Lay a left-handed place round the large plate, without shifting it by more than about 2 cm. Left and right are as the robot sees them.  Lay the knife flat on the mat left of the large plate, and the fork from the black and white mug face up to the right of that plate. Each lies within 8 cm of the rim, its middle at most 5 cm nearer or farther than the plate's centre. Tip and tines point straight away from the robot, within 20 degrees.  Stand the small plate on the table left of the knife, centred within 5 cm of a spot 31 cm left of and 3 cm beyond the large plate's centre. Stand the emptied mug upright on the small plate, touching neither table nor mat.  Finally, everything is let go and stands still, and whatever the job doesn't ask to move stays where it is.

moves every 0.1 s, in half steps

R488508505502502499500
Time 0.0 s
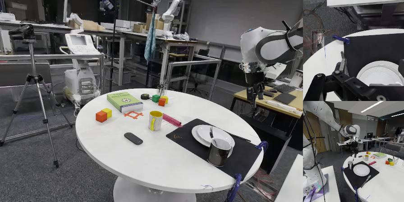C522 R637568448538592494430525433086e683459369

R475514510505504495500
R443532523513510491487
R413548535522516487487
R379566552530520481477
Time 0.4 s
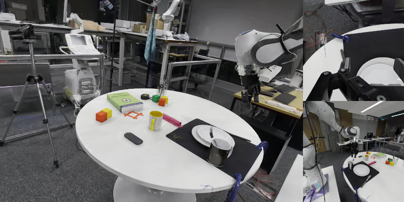C522 R632571448540591496428529436074e680460371

R360580563533524475487
R346588570536528474476
R340592577536530474485
R342592577534530473476
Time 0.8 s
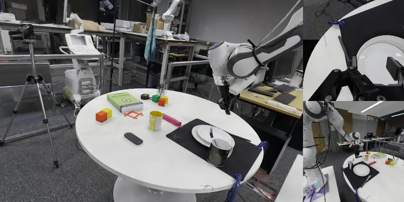C522 R610584455551586508426548453049e661467388

R344588578534532472483
R346588576535532470472
R349588575537532470481
R379598562532528473482
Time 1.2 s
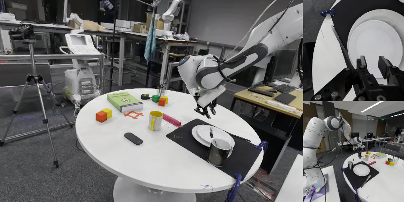C522 R589597463562578513427562471022e639485401

R407608550528524478491
R450606535520518485500
R481596524516512487500
R502570517510508492500
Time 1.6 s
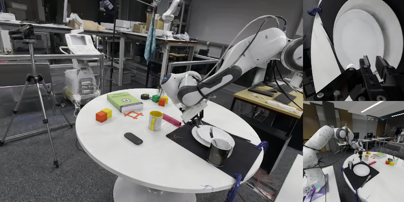C522 R582614465568572514430569482017e626503405

R509550513508506494500
R505528512507504498500
R501516513506502500500
R497508514506500501500
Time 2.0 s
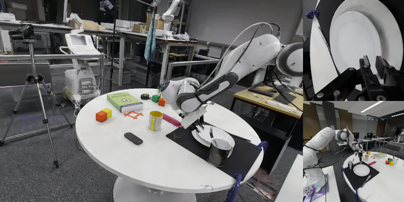C522 R584620465570570513432571483017e625507407

R494504515506500501500
R494502515506500501500
R494502515506500501500
R494502515506500501500
R494502515506500501500
R497500514
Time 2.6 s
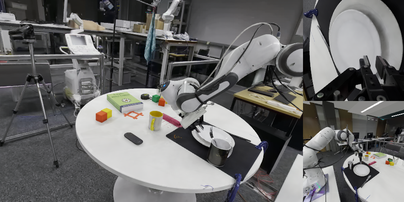C522 R584620466569571514431571484017e625508407

R496500509
R497500505
hold
hold
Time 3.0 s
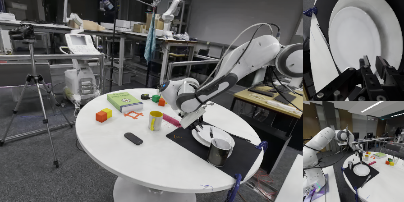C522 R583620467569571515431571485017e624508407

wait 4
R502506499
R502514499
R502520499
R500526500
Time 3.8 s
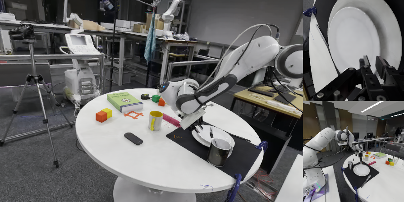C522 R583622466569570515431571485017e624509407

R500528500
R498528501
R498526501
R498526501
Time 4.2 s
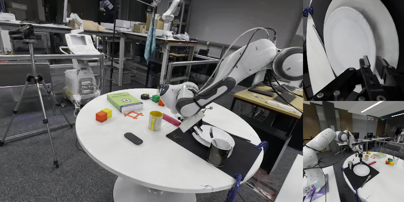C522 R584626466570570514431571485017e623511407

R498524501
R498526501
R498518501
R498512501
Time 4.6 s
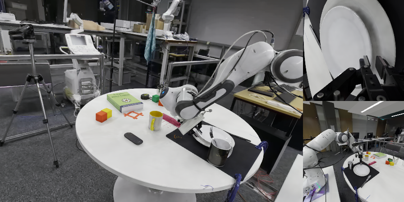C522 R584629466570570515431571485017e623513408

R496506501
R496506499
R502506500
R510506502
R510506502
R514508502
R516512500
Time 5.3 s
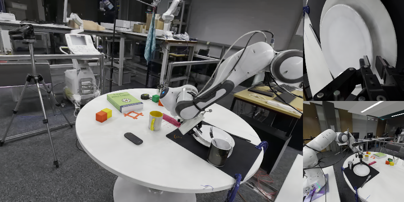C522 R584629467570570515431571485017e623513408

R519514499
R519512499
R519510497
R517510496
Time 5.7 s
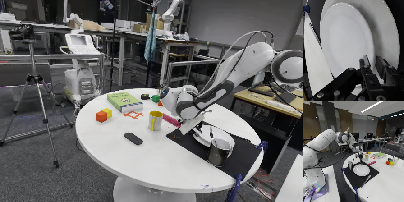C522 R585629468570570515432571486017e623513408

R516508494
R514508493
R514508493
R514508493
R514508493
R512508493
R513508491
R511508490
R511504490
R511500490
R513500491
R513502491
R513502491
R513502491
R513502491
R511502490
R511502490
R511502490
R511502490
R511502490
R509502496500500502500
R506502501500500500500
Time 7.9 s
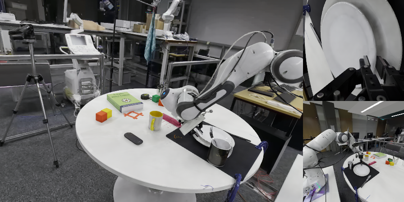C522 R586629468570570515432572486017e623513408

R504504501500500500482
R500508500500500500482
R500506498500500500484
R502500499500500498494
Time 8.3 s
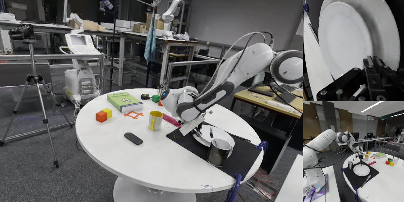C522 R585630468570570516432572486006e623514408

R498486500499500496494
R494472500501500490494
R482436499501498480494
R469402498504498470494
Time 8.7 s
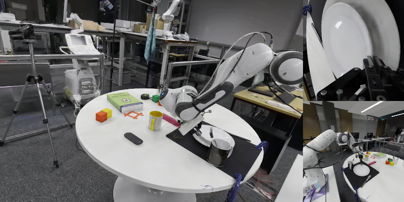C522 R585627468572567516434574487005e621515407

R444392486504488468495
R421396470504478470495
R400424446502462476495
R387448426501452480496
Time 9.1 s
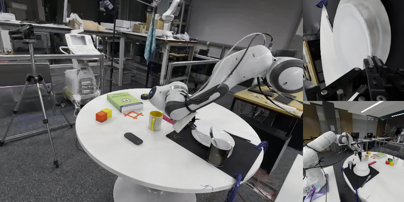C522 R572617463575560528443580482004e616520400

R384464413500446484496
R386470405502444486496
R396474397501440488496
R404478393499438489496
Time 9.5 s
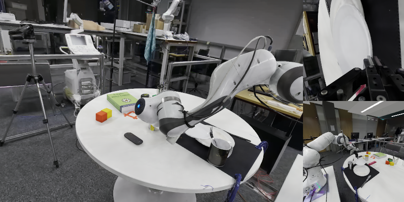C522 R553616448566556550453583469004e611521387

R422482383498436491496
R441484376498434491496
R462480366498434491496
R478472358498432491496
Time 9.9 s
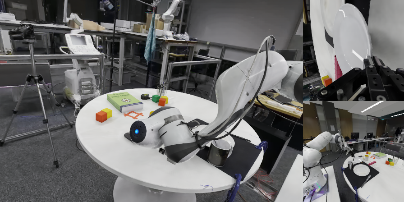C522 R541620430549555567464583458004e609519376

R491472357498434491496
R499474359500436494496
R507492390501448494496
R512510422503460497496
